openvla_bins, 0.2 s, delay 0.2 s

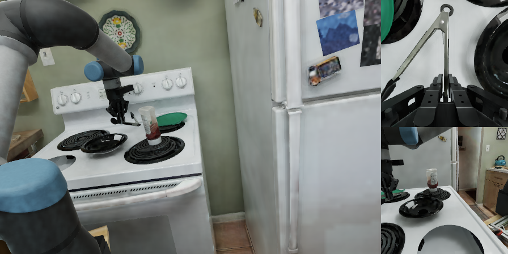R -327 -34 1186, 14 93 35, -47 37 -80, 8. Camera 420, -14 -93 -35

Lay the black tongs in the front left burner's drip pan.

125 129 124 128 128 128 0
